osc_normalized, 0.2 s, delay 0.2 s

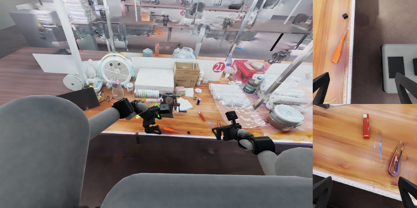R 472 -320 98, 71 18 -68, 24 -97 0, 89. L 444 26 157, -2 -61 -79, -100 2 1, 89. Base. Camera 69 61 689, 70 -2 -71, 1 -100 4

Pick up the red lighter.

[0.000, 0.000, 0.000, 0.000, 0.000, 0.000, -0.98, 0.000, 0.000, 0.000, 0.000, 0.000, 0.000, -0.98, 0.062, 0.006, 0.000]
